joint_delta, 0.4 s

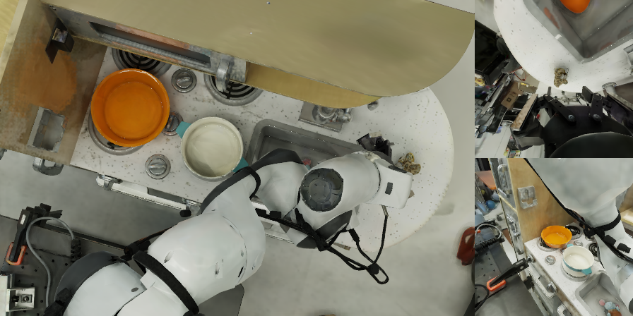R joints -18 82 -23 -68 16 178 13, 660 -495 73, 32 -47 -82, 72 69 -11, 76. Camera 482 -217 1335, 7 2 -100, 31 -95 0

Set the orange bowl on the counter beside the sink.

R521328549250438559391495
